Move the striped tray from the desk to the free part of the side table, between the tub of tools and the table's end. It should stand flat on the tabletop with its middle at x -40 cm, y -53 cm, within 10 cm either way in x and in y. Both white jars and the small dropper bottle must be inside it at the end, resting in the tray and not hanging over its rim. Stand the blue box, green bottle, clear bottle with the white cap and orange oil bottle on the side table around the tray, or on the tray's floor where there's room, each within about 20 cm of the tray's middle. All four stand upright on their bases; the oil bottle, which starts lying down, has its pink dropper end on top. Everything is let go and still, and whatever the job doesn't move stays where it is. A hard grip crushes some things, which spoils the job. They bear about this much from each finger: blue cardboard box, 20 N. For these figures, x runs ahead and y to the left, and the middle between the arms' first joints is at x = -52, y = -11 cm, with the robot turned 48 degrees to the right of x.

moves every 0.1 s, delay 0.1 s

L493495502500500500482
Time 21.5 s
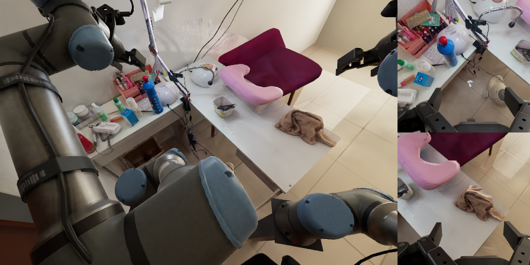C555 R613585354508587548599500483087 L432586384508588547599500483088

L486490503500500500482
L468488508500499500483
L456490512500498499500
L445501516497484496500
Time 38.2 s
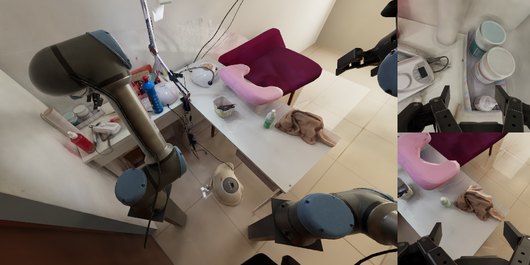C555 R613585354508587548599500483087 L322665422443579476433473569066

L495503499
hold
hold
L499500499500500500460
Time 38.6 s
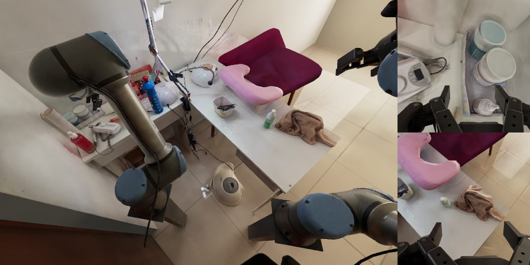C555 R613585354508587548599500483087 L321665422443579476433473569066

L499500499500500500460
L495507497500500500460
L492514495500500500465
L484528490500499500482
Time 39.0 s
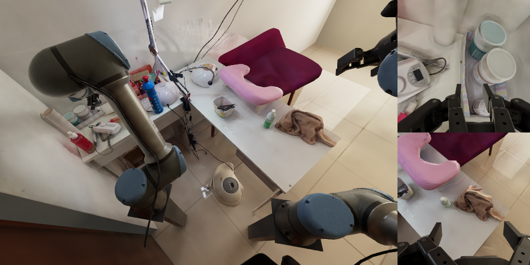C555 R613585354508587548599500483087 L319667421443579476433472569026

L479537487500499500489
L476541485
L478538486
L483529489
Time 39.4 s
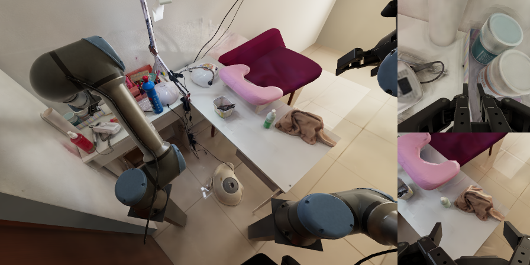C555 R613585354508587548599500483087 L312681416443579476432472568015

L487522492
L491515494
L492513494
L496508496
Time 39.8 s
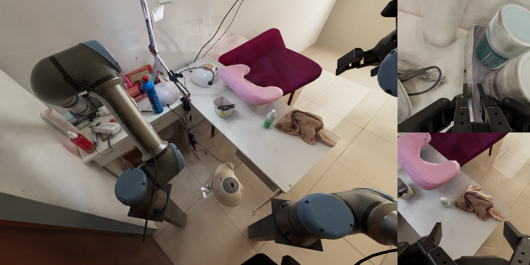C555 R613585354508587548599500483087 L308687414443579476432472568015

L498504498
hold
hold
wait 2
L500500500500500500485
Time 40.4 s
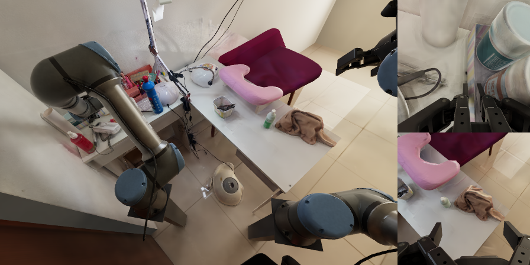C555 R613585354508587548599500483087 L307688413443579476432472568015

L500500500500500500485
L500500500500500500486
L500500500500500500495
L502492501
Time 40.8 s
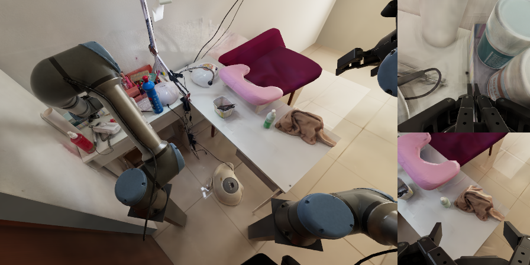C555 R613585354508587548599500483087 L307688413443579476432472568003

L503485501
L506471503
L508460506
L510450507
